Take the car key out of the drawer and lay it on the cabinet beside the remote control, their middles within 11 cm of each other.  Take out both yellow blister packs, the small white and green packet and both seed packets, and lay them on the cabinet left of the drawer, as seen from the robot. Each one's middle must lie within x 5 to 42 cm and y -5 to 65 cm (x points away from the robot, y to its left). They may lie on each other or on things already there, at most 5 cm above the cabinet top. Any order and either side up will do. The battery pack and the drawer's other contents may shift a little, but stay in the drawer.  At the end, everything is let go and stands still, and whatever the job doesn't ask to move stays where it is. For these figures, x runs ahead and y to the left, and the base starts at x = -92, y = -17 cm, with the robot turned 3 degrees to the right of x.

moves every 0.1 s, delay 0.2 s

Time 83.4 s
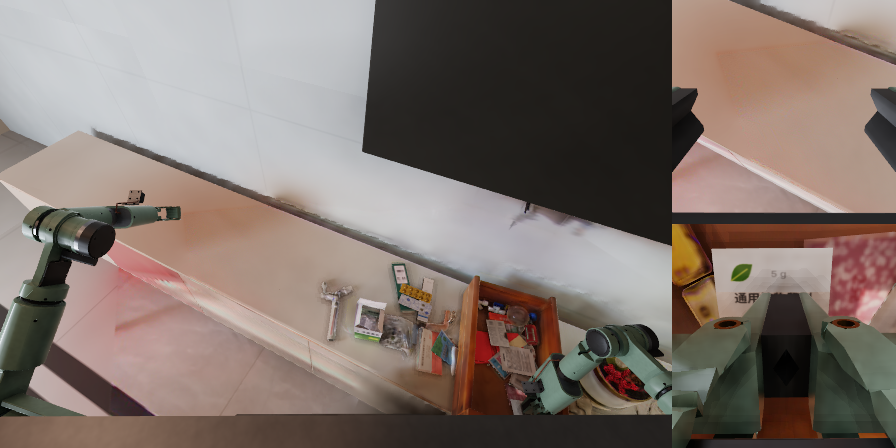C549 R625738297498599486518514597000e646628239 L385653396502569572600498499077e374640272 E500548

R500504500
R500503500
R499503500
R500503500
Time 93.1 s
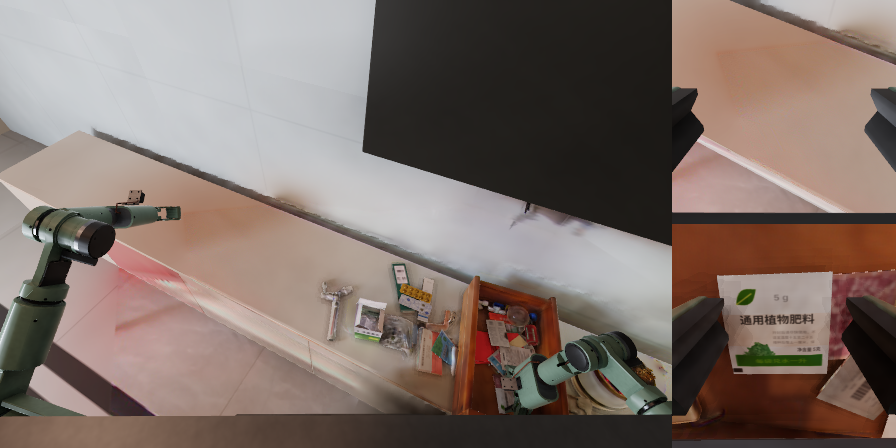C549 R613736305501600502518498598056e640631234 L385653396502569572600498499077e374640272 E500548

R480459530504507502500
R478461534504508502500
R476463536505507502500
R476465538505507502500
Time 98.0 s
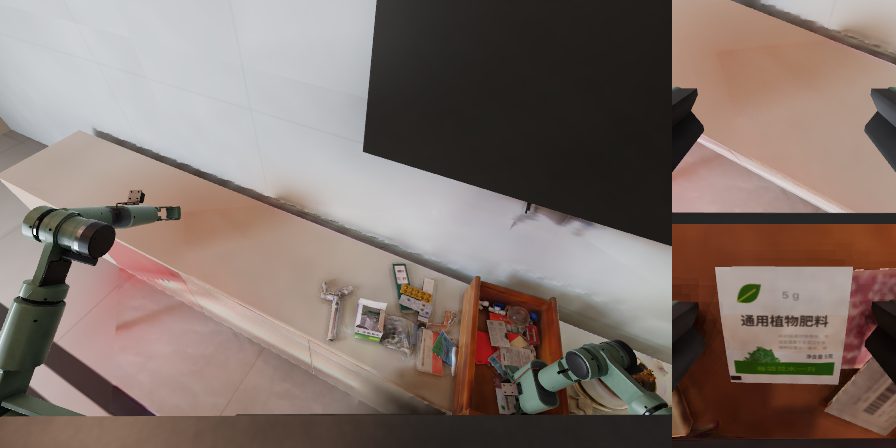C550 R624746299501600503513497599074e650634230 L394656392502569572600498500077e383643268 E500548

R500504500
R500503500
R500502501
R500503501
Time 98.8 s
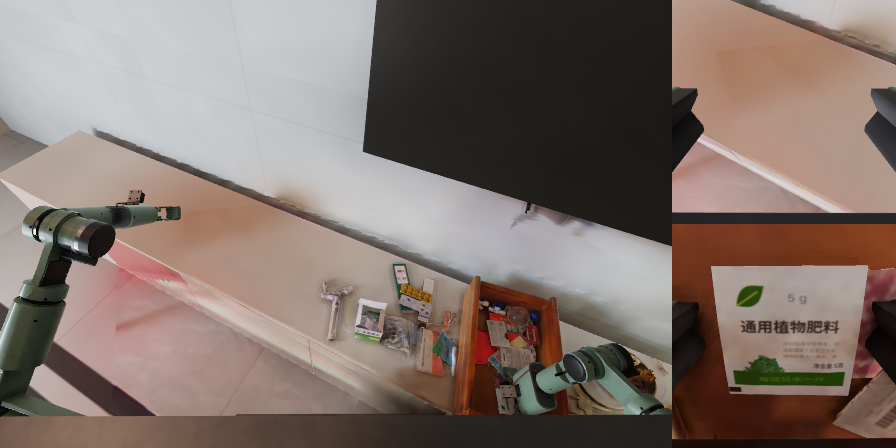C550 R625749299501600502514498599074e649634230 L394656392502569572600498500077e383643268 E500548

hold
hold
hold
R500501500
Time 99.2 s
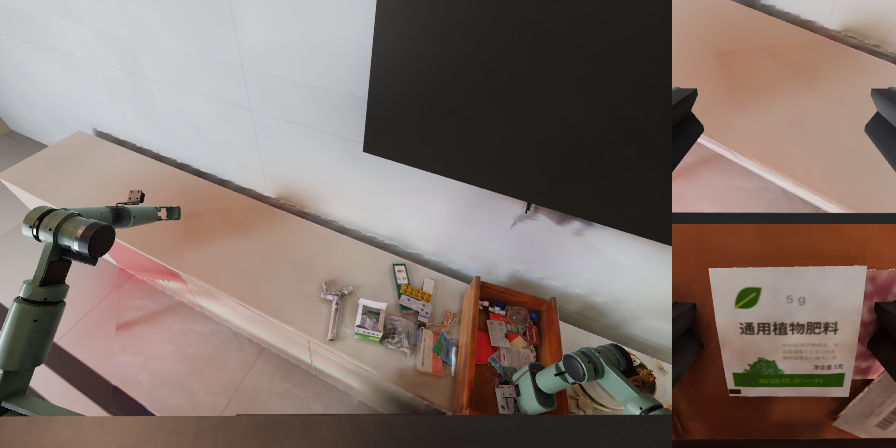C550 R624749299501600503513497599075e649634230 L394656392502569572600498500077e383643268 E500548

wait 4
R500500500500500500494
R500499499500500500494
R500498499500500500490
R500498500500500500492
R500498501501500500490
R501498501501500500492
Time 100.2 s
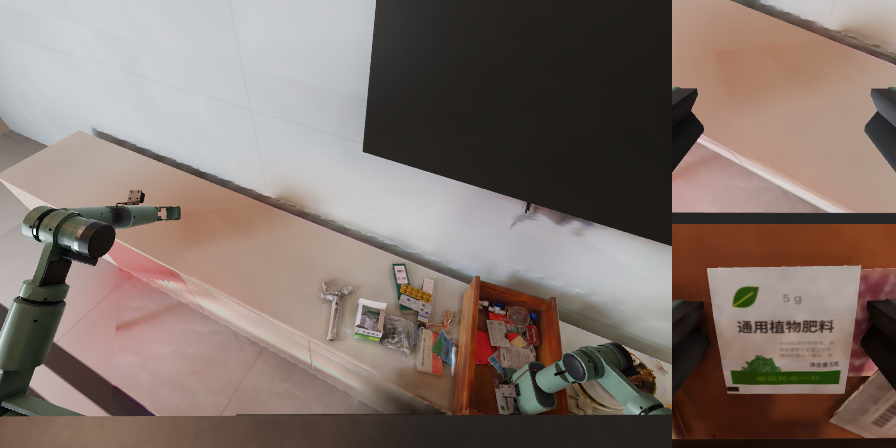C550 R624749299501600503513497599071e649634230 L394656392502569572600498500077e383643268 E500548

R500499500500500500490
R501499501500500500494
R501498500500500500495
R501500500500500500495
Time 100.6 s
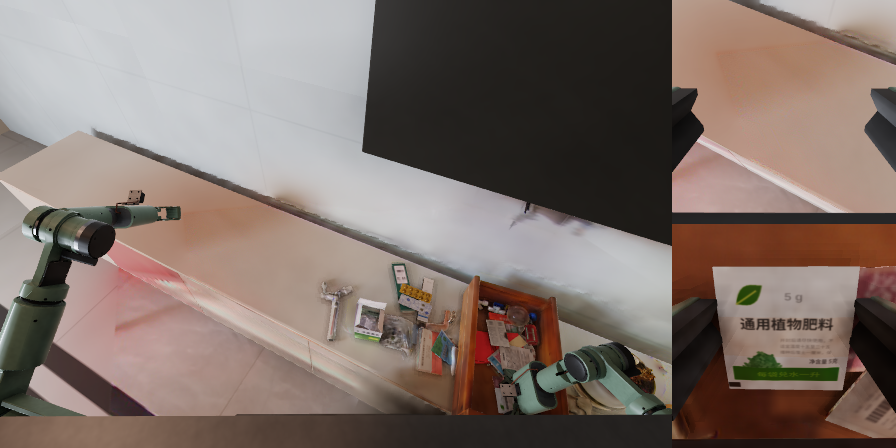C549 R615745303500600503514497599061e640631233 L385653396502569572600498499077e374640272 E500548

R500500500500500500495
R500500499500500500505
R499486502
R497471504
R492460513502504500500
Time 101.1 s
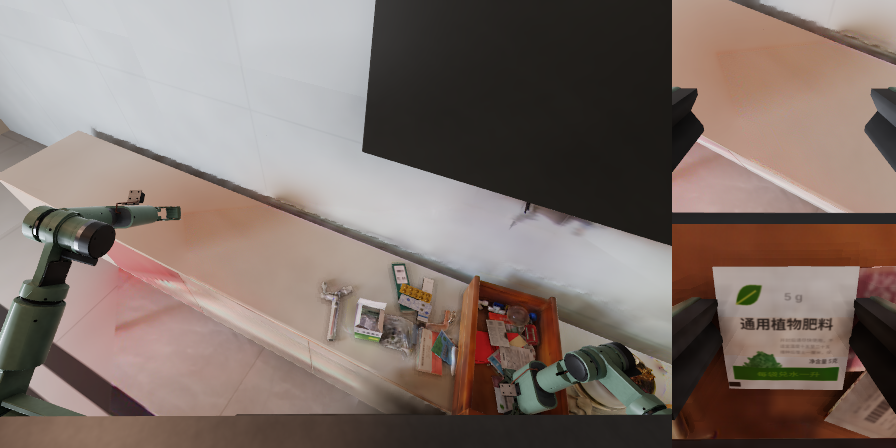C549 R614743302500600503513497599061e640631233 L385653396502569572600498499077e374640272 E500548

R488455520503508501500
R483456526503508502500
R481459529503508502500
R478461534504508502500
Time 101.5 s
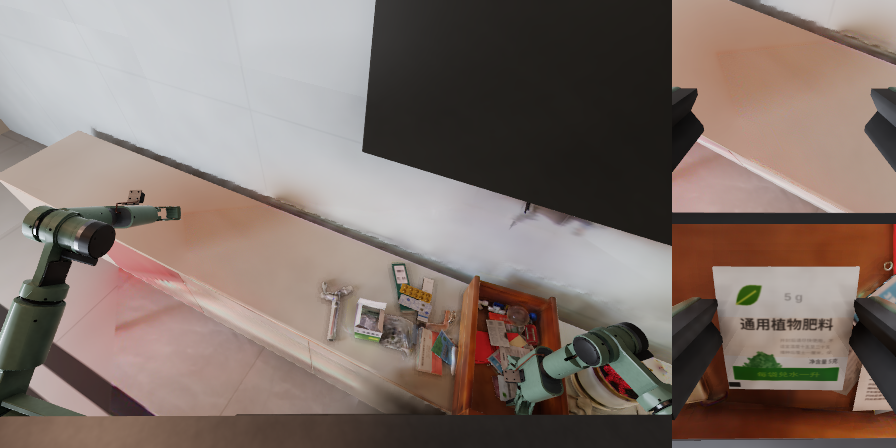C549 R611727308500600505521495598061e641630234 L385653396502569572600498499077e374640272 E500548

R477463535504508502500
R476465537504508503500
R475467539504509503500
R474469539504509502500
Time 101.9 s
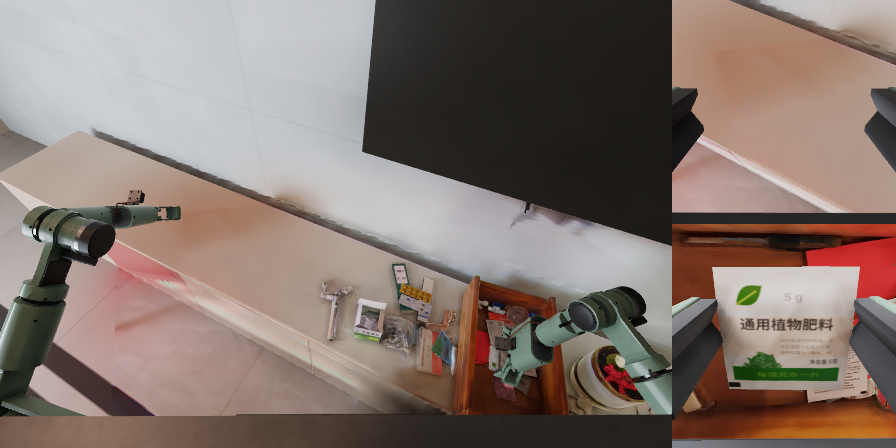C549 R602711322498599511533491594061e636634244 L385653396502569572600498499077e374640272 E500548

R473469540504508502500
R484482524502504501500
R495494507
R500500500
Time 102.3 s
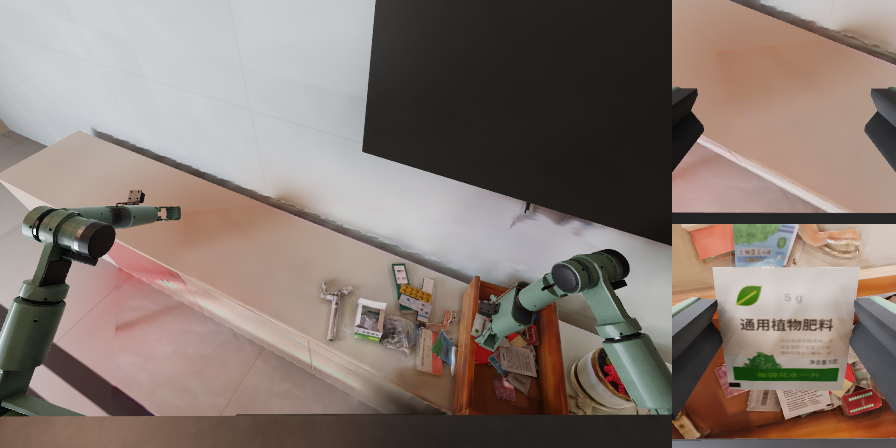C549 R592698337496599516545487588061e628638257 L385653395502569572600498499077e374640272 E500548

hold
hold
R500502502e499500501
R497506509500501501500e496501505
R493512518500502502500e492502511
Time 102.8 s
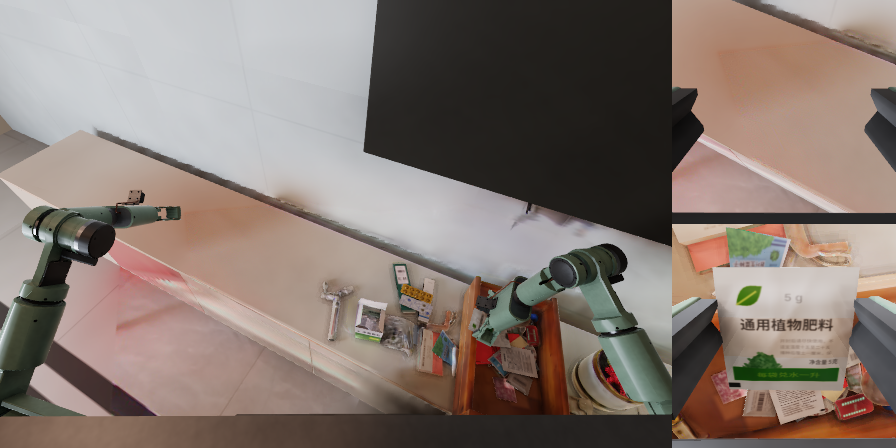C550 R600701335496599516545487588061e635642256 L394656392502569572600498500077e383643268 E500548

R489518527e487502517
R486523532500502502500e483502522
R482527537500502502500e481501526
R480530539500502502500e478500529
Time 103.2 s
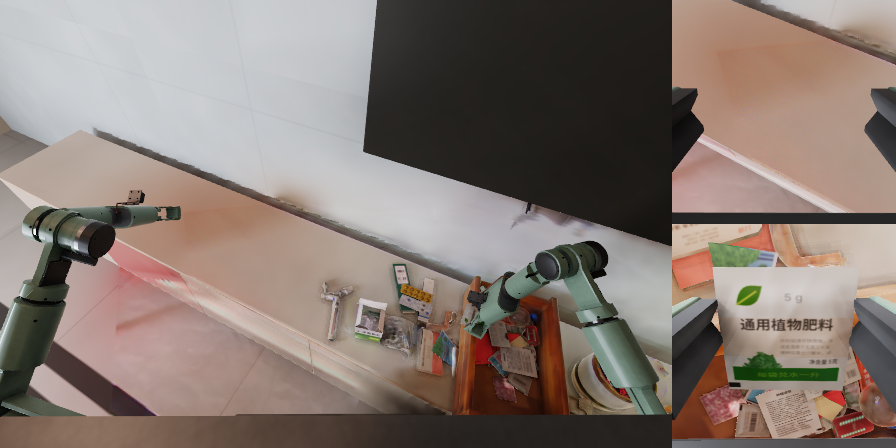C550 R598708343495599516547488587061e632642261 L394656392502569572600498500077e383643268 E500548

R478531539e476499530
R477532538e475497531
R475532535e474495531
R475530532e474494530
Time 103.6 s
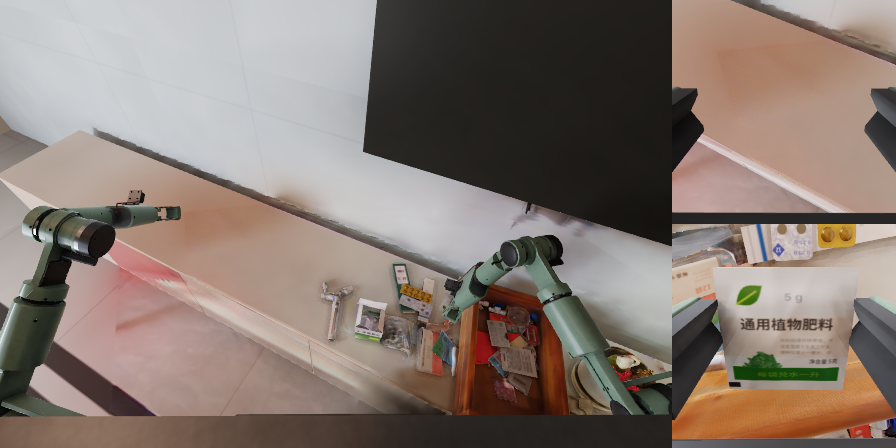C550 R590721359493599516550490586061e622642273 L394656392502569572600498500077e383643268 E500548

R476528528500499499500e474492529
R478525524501498499500e476491527
R479521520501497499500e479491524
R482518515500498498500e481491522
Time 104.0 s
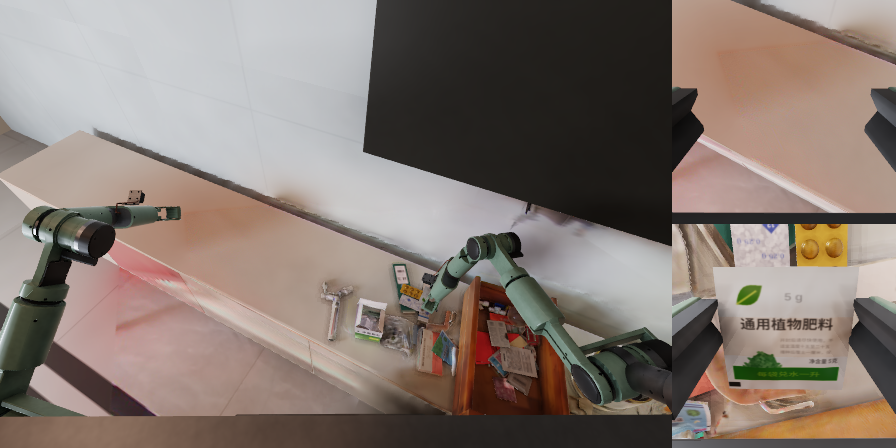C550 R580734371494599516549489586061e612639286 L394656392502569572600498500077e383643268 E500548

R486513512500498498500e483492518
R490509508e488494512
R494505504e493497506
R497502502e498499502
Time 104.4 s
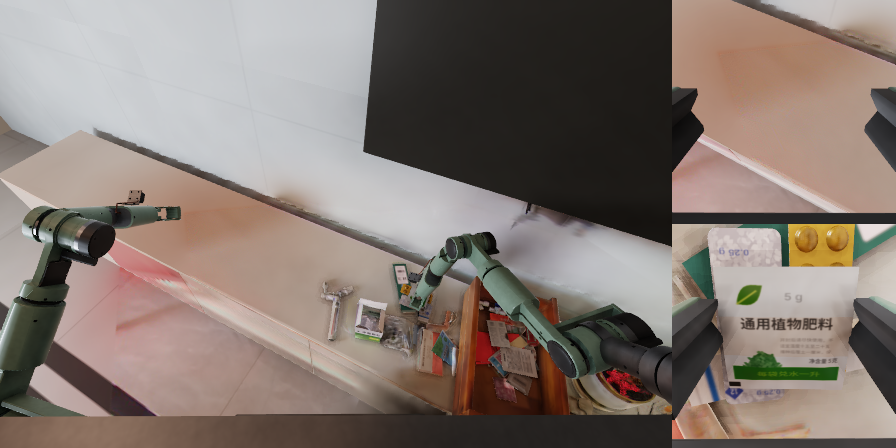C550 R574741377496599516546488588061e604636294 L394656392502569572600498500077e383643268 E500548

hold
hold
hold
hold
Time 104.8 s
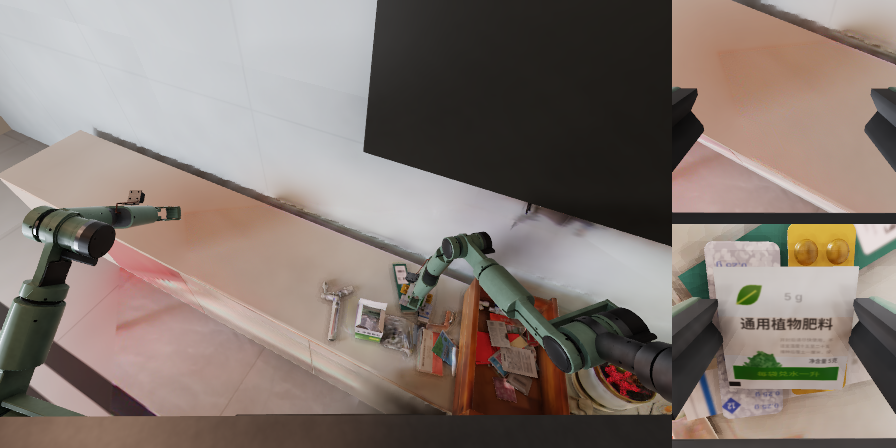C550 R573742378496599516545488588061e603635296 L394656392502569572600498500077e383643268 E500548

R500502500
R500503500
R500503500
R500504500
R500503500
R499502500
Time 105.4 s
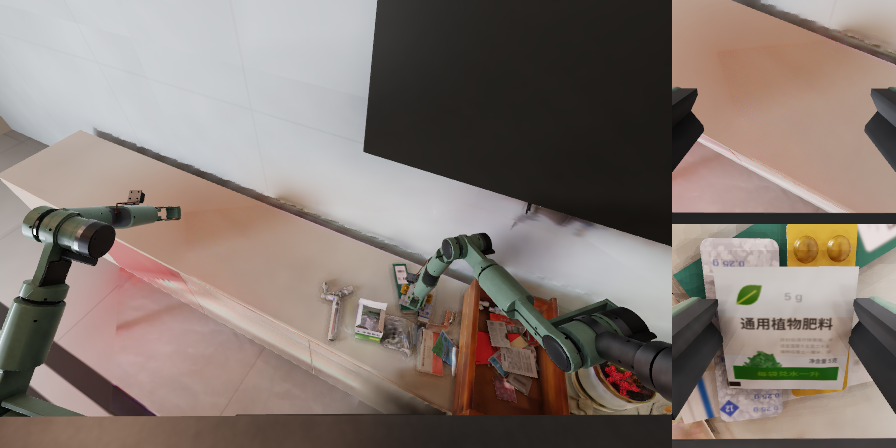C550 R573743378496599516546488588061e603635296 L394656392502569572600498500077e383643268 E500548

R500503500
R500504500
R500504500
R499504500
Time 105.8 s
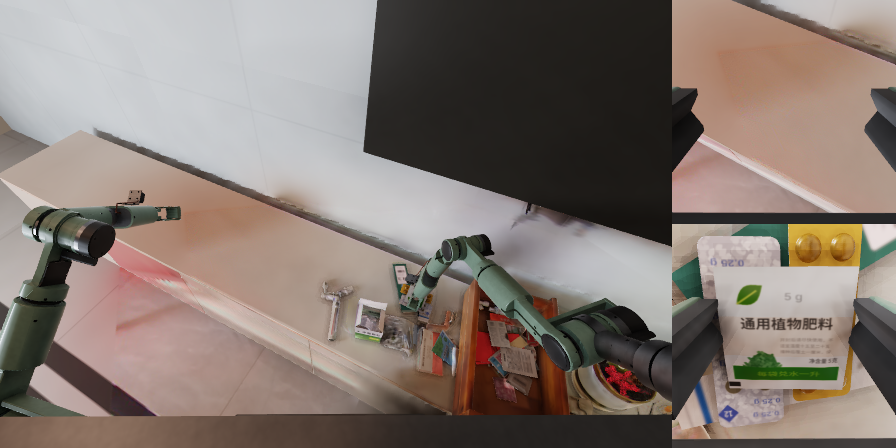C550 R573745378496599516546488588061e602635296 L394656392502569572600498500077e383643268 E500548

R500503500
R500503501
R500504500
R500504500
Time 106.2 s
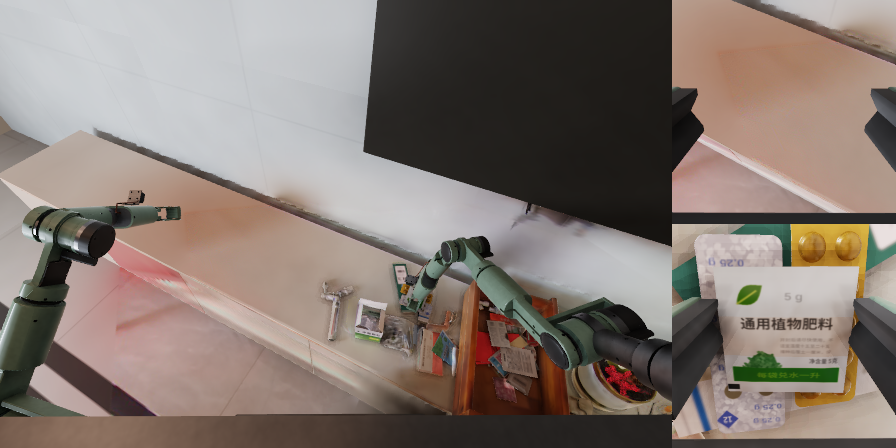C550 R573746378496599516546488588061e602634297 L394656392502569572600498500077e383643268 E500548

R500504500500499500514
R500503500
R500500500500500500496
R500500500500500500489
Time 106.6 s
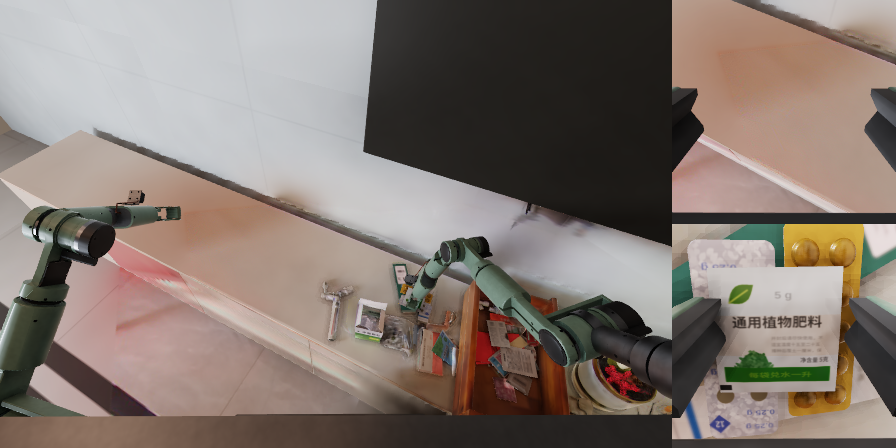C550 R573747379496598517545487588062e602634298 L394656392502569572600498500077e383643268 E500548

R500501500500500500490
R500500500
R500498499
R501498499
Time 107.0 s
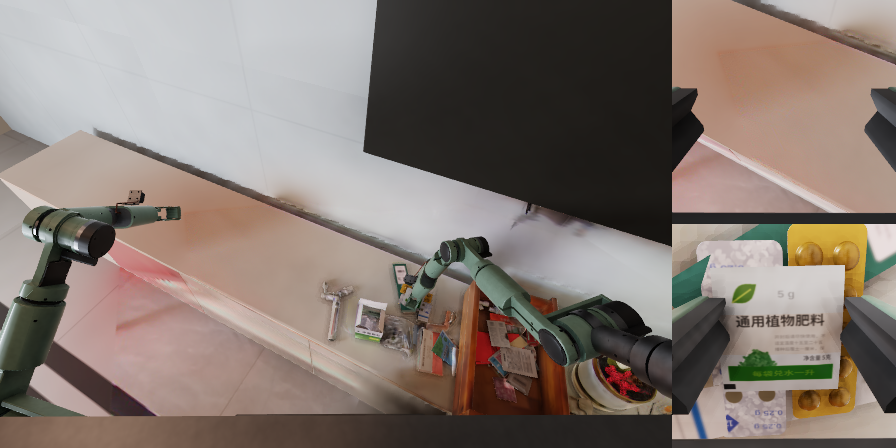C550 R572747379495599516545487588055e601634298 L394656392502569572600498500077e383643268 E500548

hold
R500500500500500500520
R500500500500500500520
R500501499500500500515
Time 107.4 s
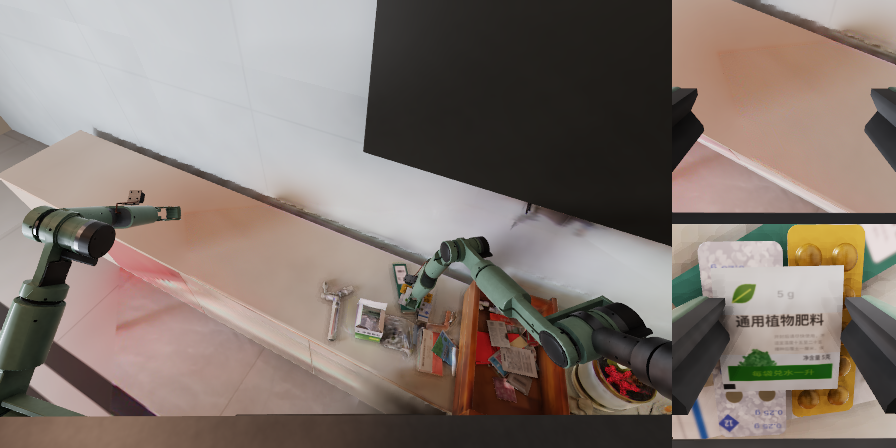C550 R572746379495598517545487588057e602634297 L394656392502569572600498500077e383643268 E500548

hold
hold
hold
hold
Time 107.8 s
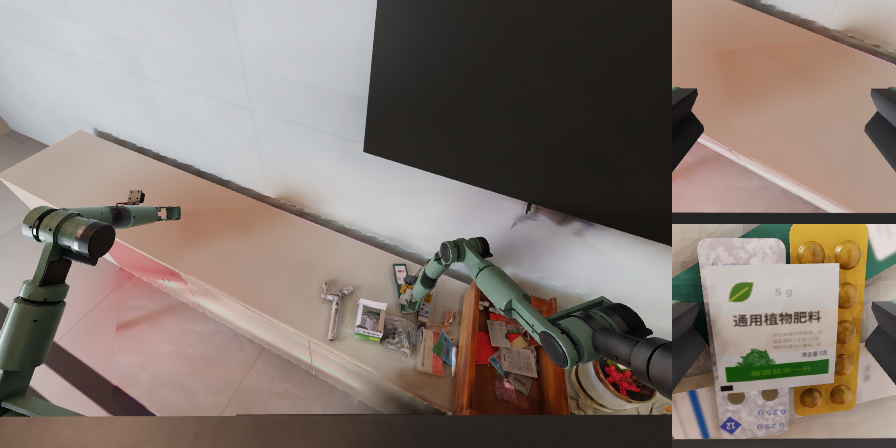C550 R572746378495598517545487588074e602635296 L394656392502569572600498500077e383643268 E500548

R507488495
R513476490
R525471481498508500500
R532469475497517501500
R535469473497519501500
R535471472497518501500
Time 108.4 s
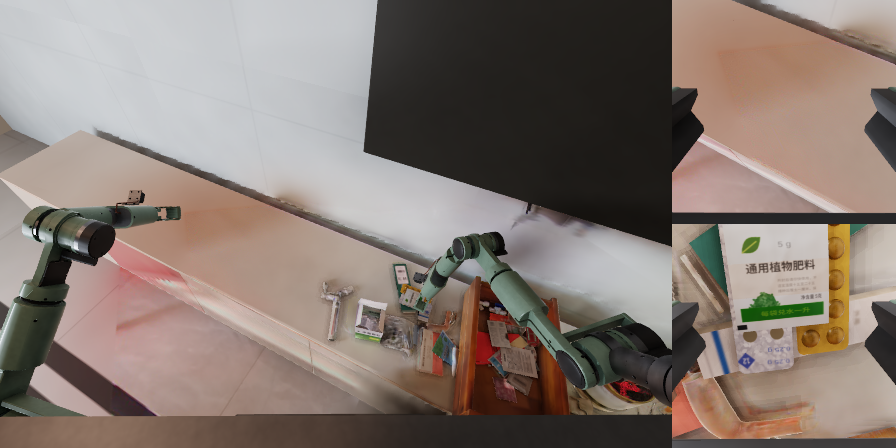C550 R579736373496599515552489584074e609638289 L394656392502569572600498500077e383643268 E500548

R535471472497518501500
R536472472497519502500
R536472472497519502500
R536472472497519501500
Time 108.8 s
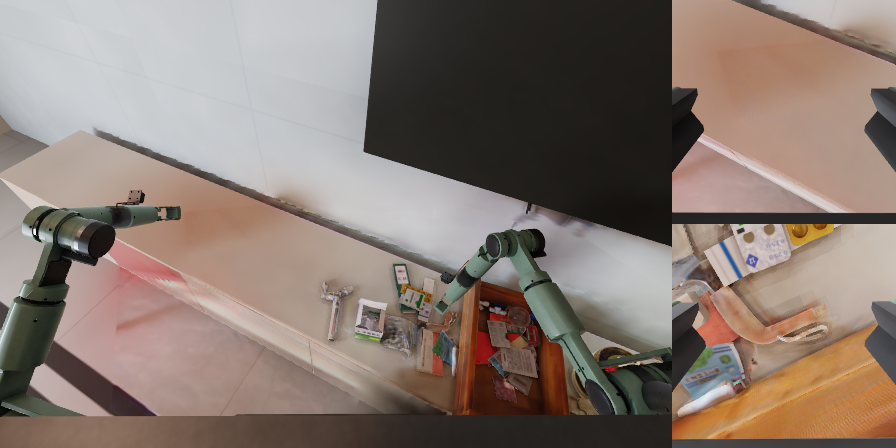C550 R591724363498599512572493569074e617641279 L394656392502569572600498500077e383643268 E500548

R536472472497518501500
R536472472497518501500
R536473472497519501500
R536473472497519502500
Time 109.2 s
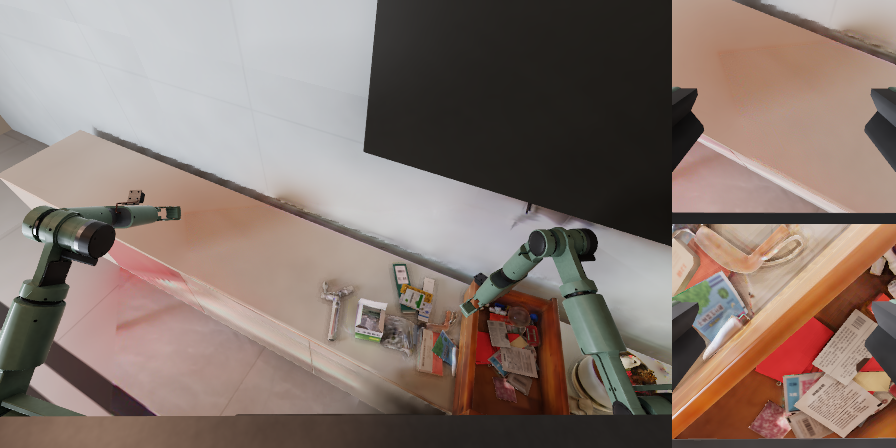C550 R606712351499600509589497546074e624642270 L394656392502569572600498500077e383643268 E500548

R521485484498511501500
R506497495
hold
hold
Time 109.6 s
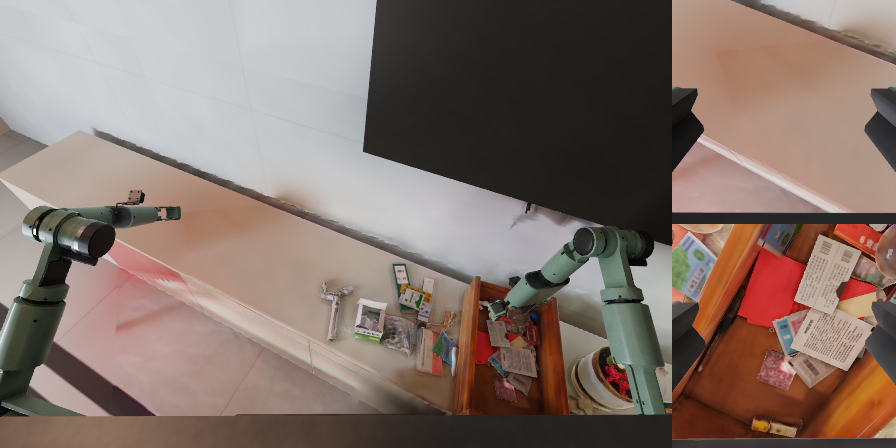C550 R620702341499600505597500523074e629642265 L394656392502569572600498500077e383643268 E500548

hold
R503508500500502501500e500501497
R512530499499508502500e499502491
R521555492498516502500e497503484
R528572482497520502500e495503479
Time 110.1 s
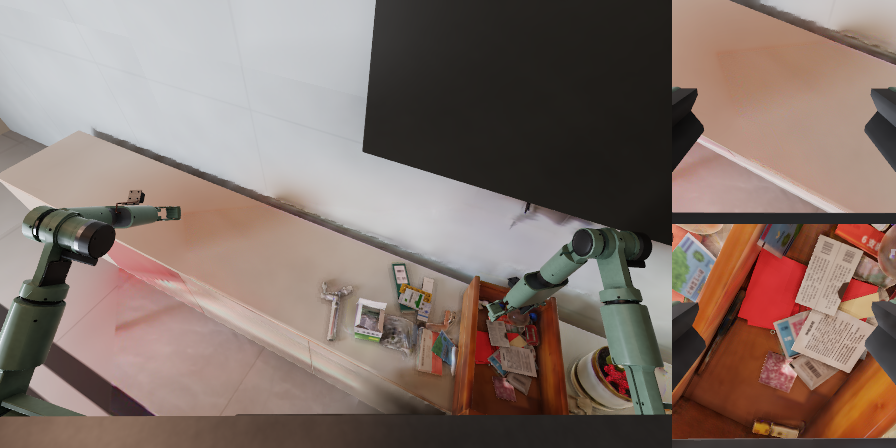C550 R621705342498600505598501520074e629642264 L394656392502569572600498500077e383643268 E500548

R530576471496520501500e495503479
R526566467496517500500e496502482
R516543475497511500500e497501489
R506517490499505500500e499500496
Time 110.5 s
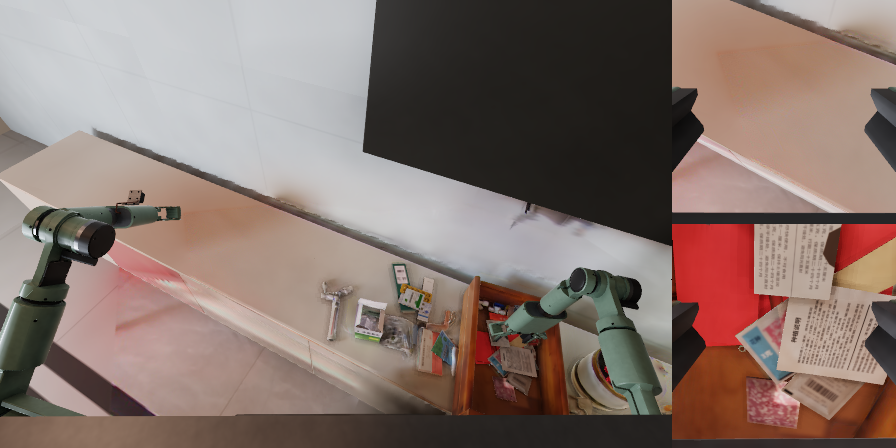C550 R632734333497600501600503493074e627643256 L394656392502569572600498500077e383643268 E500548

R501504498
hold
hold
hold
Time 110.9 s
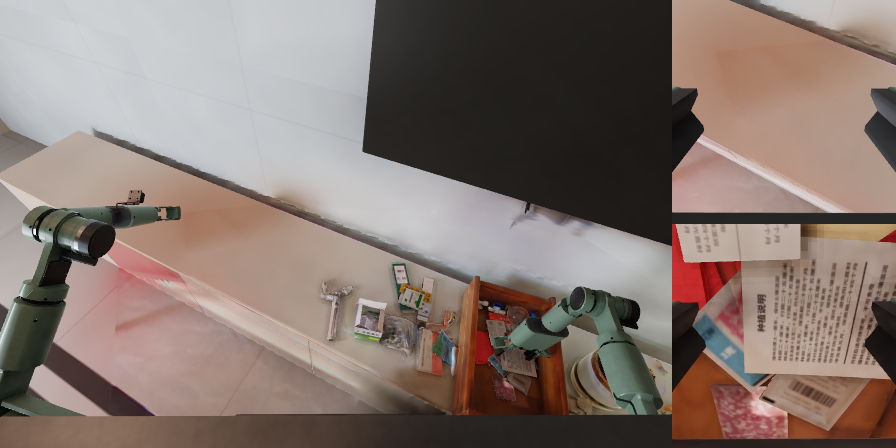C550 R635742328497600499599503485074e627644254 L394656392502569572600498500077e383643268 E500548

R500501500
R501503501500502500500
R501504501500503500500
R501504501500503500500
R501503501
R500503500
R500504500
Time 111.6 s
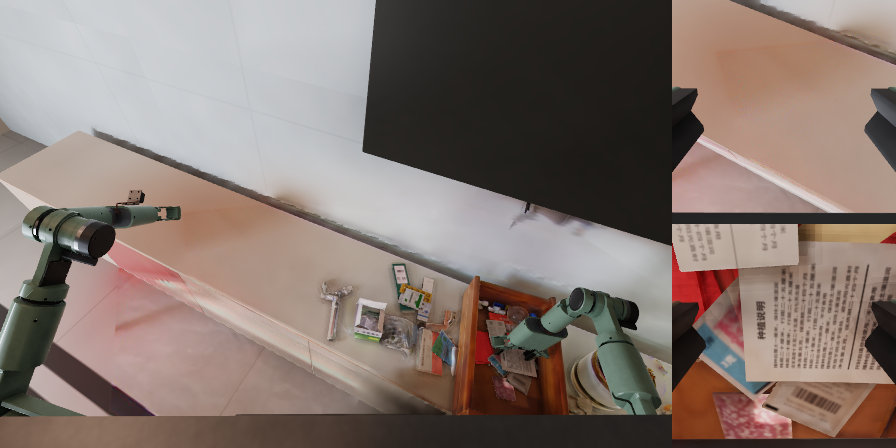C550 R635743329497600500598503482074e626644254 L394656392502569572600498500077e383643268 E500548

R500504500
R500504500
R500504500
R500504500
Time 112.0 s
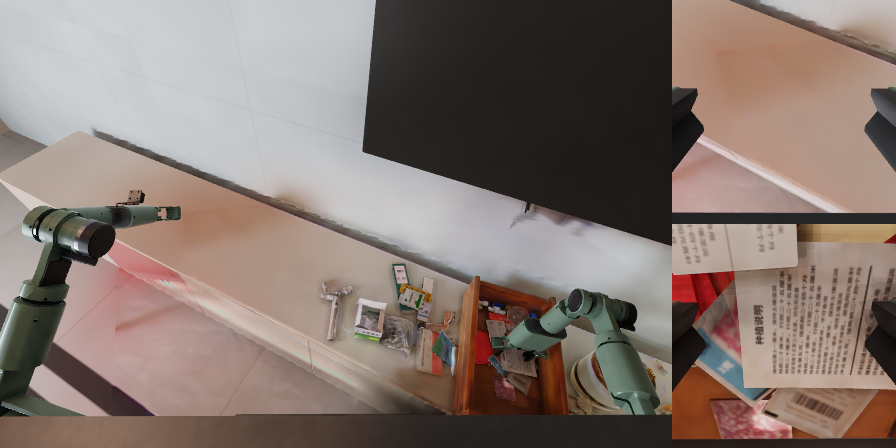C550 R635744329497600500598503481074e626644254 L394656392502569572600498500077e383643268 E500548

R500504500
R500503500
R500503500
R500504500
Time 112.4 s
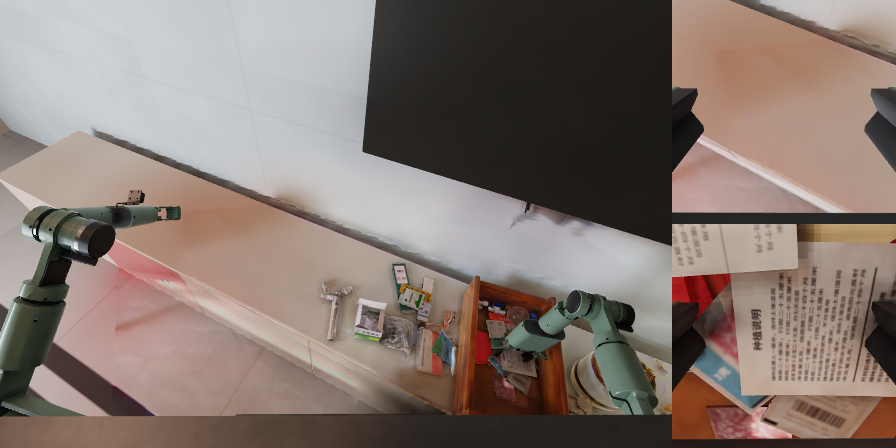C550 R635746329497600500598503481074e626644255 L394656392502569572600498500077e383643268 E500548

R500504500
R500503500
R500500500
R500500500
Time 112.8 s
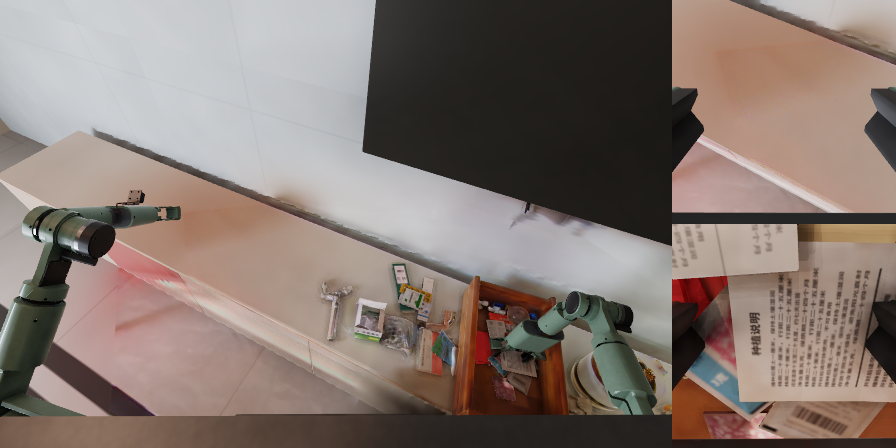C550 R635747329497600500598503481075e626644255 L394656392502569572600498500077e383643268 E500548

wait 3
R500502500
R496501499
R493500497
R492500497
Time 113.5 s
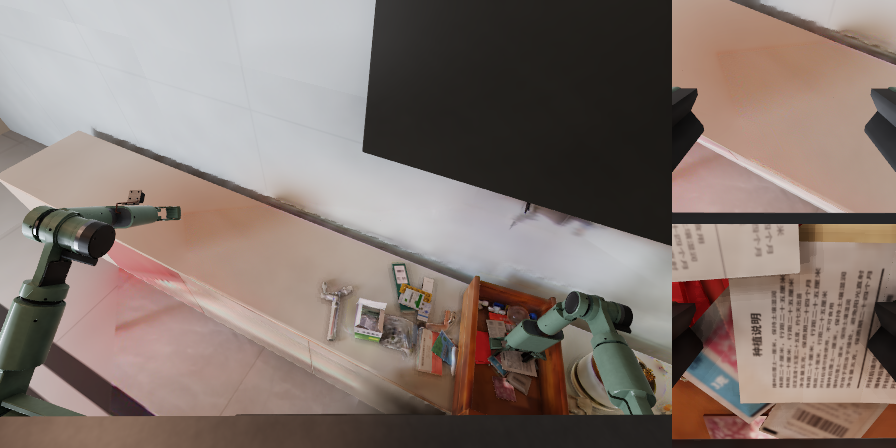C550 R635747329497600500598503481076e625644255 L394656392502569572600498500077e383643268 E500548

R495501497
R495501498
R494500498
R494500497
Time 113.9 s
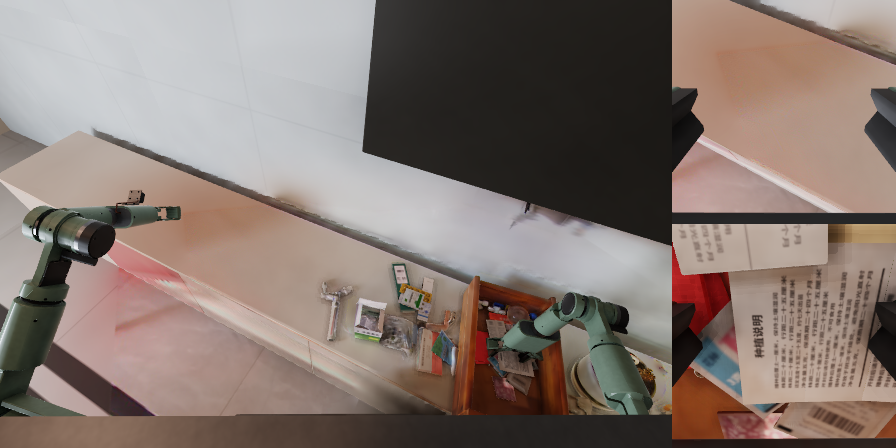C550 R633747329497600501598503481076e624644254 L394656392502569572600498500077e383643268 E500548

R495500497
R496501498
R497501499
R499496500
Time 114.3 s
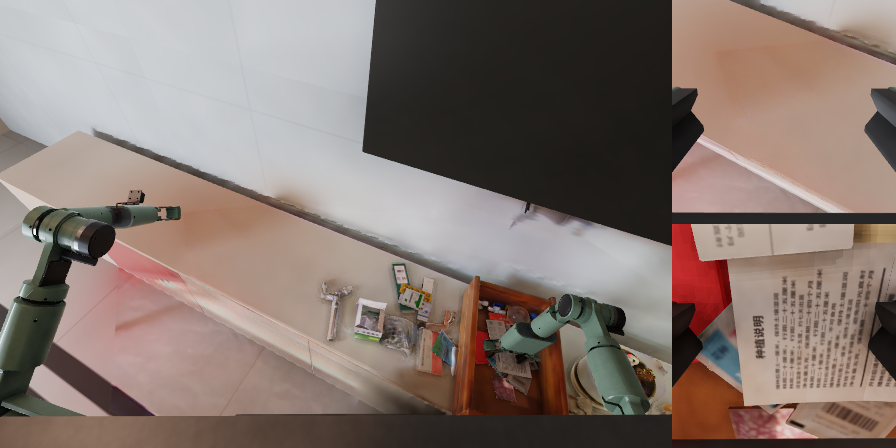C550 R631747328497600501598503481076e623644253 L394656392502569572600498500077e383643268 E500548

R500492500
R502492499500500501500
R505493497500500502500
R504496498
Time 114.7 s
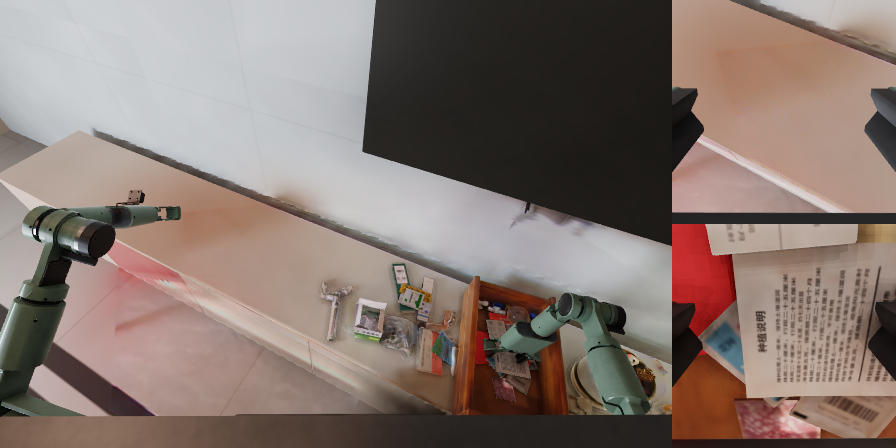C550 R630745328497600500598503482076e623644253 L394656392502569572600498500077e383643268 E500548

hold
hold
hold
R501500499
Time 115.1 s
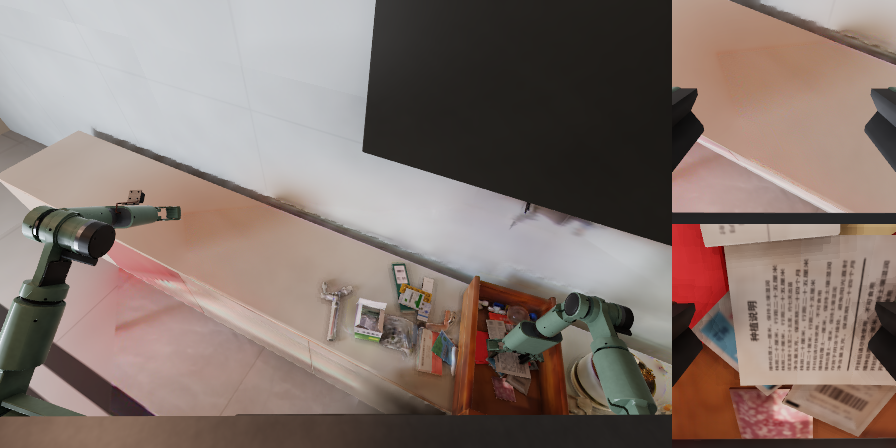C550 R631744327495600500598504481076e624644252 L394656392502569572600498500077e383643268 E500548

R503500499
R504500499
R504500499
R504501498500499500500
R502502499
R501503499
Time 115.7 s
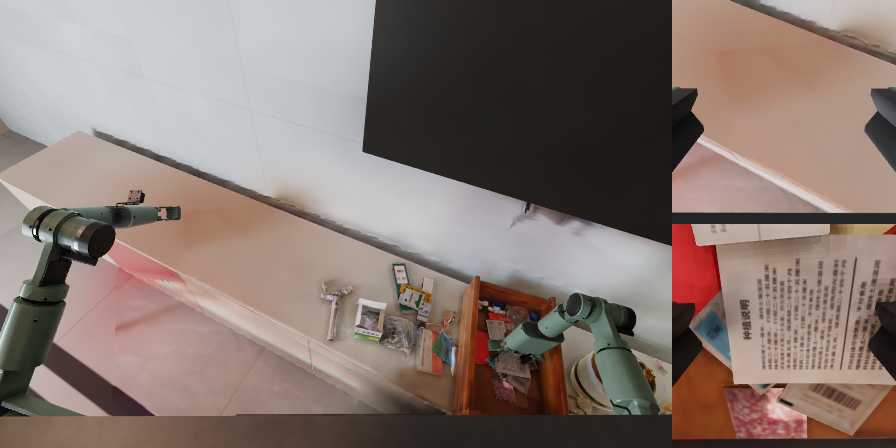C550 R632744327495600500598505482076e625644252 L394656392502569572600498500077e383643268 E500548

R500504500
R500504500
R500503500
R500502500
